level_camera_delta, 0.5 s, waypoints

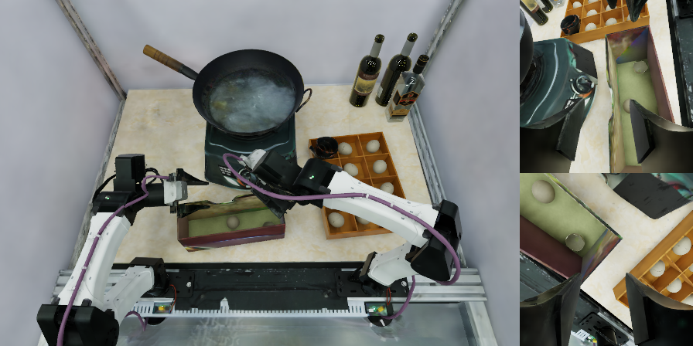R 26 773 346, -28 86 42, 66 -14 73, 53. L -173 748 347, 95 27 17, 10 28 -96, 57. Camera 959, -3 88 48, 100 4 0

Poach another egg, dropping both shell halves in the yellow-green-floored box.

R702556499467490483499 L551424686518512479501
